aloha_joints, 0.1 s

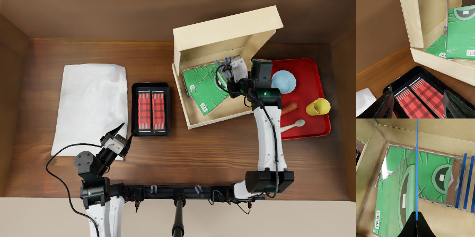R joints -1 105 102 -55 -19 -23, 461 -199 247, 51 34 -79, 48 -87 -7, 1. L joints 13 34 32 -17 41 26, 257 187 276, 83 -51 -24, -55 -81 -21, 46. Camera 154 0 1056, 18 0 -98, 1 -100 0
[0.225, 0.598, 0.561, -0.292, 0.715, 0.459, 0.48, -0.021, 1.831, 1.783, -0.952, -0.334, -0.402, 0.01]

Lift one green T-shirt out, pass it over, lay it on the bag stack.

[0.211, 0.706, 0.719, -0.411, 0.812, 0.639, 0.48, -0.027, 1.742, 1.918, -1.084, -0.417, -0.481, 0.00]
